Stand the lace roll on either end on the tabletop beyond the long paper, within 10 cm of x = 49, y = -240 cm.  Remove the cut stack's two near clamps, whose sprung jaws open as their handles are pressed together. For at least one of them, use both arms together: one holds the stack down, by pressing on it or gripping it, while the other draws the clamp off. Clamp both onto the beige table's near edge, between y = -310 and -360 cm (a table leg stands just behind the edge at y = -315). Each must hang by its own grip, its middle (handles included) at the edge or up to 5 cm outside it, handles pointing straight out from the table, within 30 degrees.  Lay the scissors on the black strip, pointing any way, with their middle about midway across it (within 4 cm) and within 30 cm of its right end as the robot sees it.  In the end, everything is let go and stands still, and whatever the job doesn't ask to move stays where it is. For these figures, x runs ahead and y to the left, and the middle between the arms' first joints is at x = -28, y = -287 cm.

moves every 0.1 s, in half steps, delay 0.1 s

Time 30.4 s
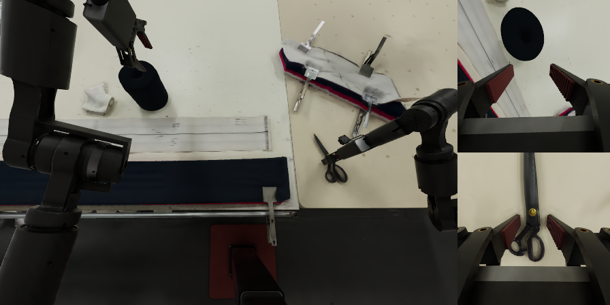C573 R608687301500600501592499540050e653633247 L439625368498597524524477594067e430576277

R500490500500500500460
R497494499500500500460
R498496496500500500474
R499498498500500500474
R500500500500500500475
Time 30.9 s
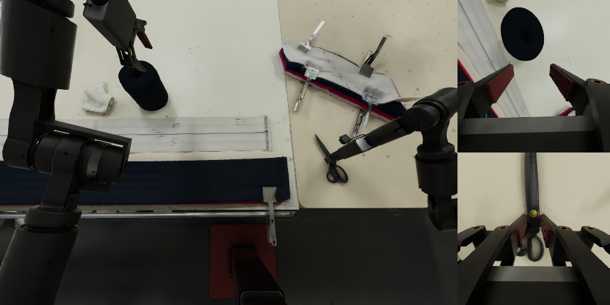C573 R608686301501600501592499540026e653633248 L439625368498597524524477594067e430576277

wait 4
R496466502500498500490
R493432505500496500490
R464424528501482502490
R438428549501468502490
R428434556500464500490
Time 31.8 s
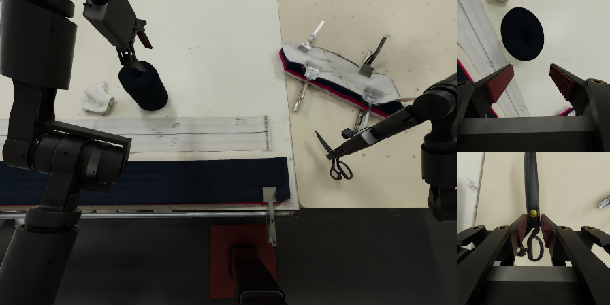C573 R603674304500600500588500548026e648626255 L439625368498597524524477594067e430576277

R424434557500464500490
R422434558500464500490
R422434558500464500490
R455460534502482499490
R485486511
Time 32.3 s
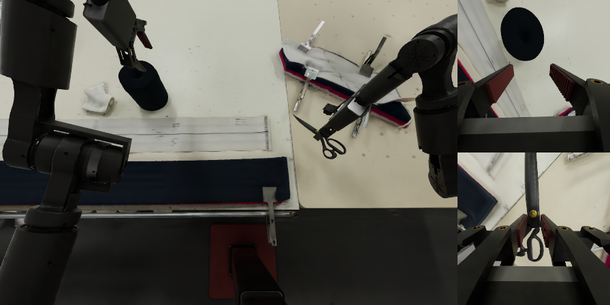C573 R585659318500600500567500574026e634608268 L439625368498597524524477594067e430576277

hold
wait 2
R479504496499498503490e491500499
R420520479495496504490e457496496
R349536450492492506490e416490490
R293546419492488506490e384480481
